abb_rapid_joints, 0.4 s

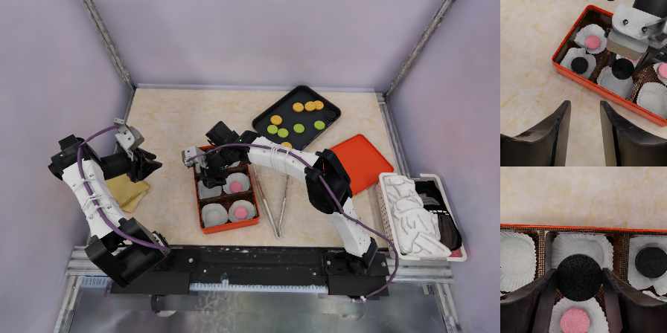R joints 56 129 109 -37 -32 -41, 250 181 100, -19 69 -70, 97 26 -1, 45. L joints 39 68 65 -81 68 84, 236 313 253, 62 -69 -38, -75 -67 -1, 29. Camera -149 42 932, 48 0 -88, 2 -100 1
T_ROB_R: MoveAbsJ [55.6,129.4,109.3,-37.3,-31.9,-40.7], vmax, fine, tool0;
T_ROB_R: g_MoveTo 45.1;
T_ROB_L: MoveAbsJ [39.4,67.7,65.4,-81.0,67.7,84.1], vmax, fine, tool0;
T_ROB_L: g_MoveTo 29.2;

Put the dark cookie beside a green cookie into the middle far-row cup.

T_ROB_R: MoveAbsJ [55.8,132.4,105.3,-30.3,-31.5,-40.7], vmax, fine, tool0;
T_ROB_R: g_MoveTo 34.6;
T_ROB_L: g_MoveTo 30.3;
